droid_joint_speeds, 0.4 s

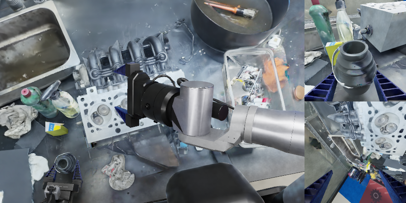R joints 12 -170 -57 -111 63 -19 -89, 404 117 360, 56 50 -66, -82 19 -55, 102. L joints 51 37 15 -119 -13 -30 43, 273 361 78, 96 -27 -11, -28 -96 -8, 67. Camera 140 71 1034, 30 -6 -95, -20 -98 0

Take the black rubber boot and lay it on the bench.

[0.00, 0.00, 0.00, 0.00, 0.00, 0.00, 0.00, 0.01, 0.08, -0.08, -0.05, 0.19, -0.24, -0.18, -0.20, 0.53]
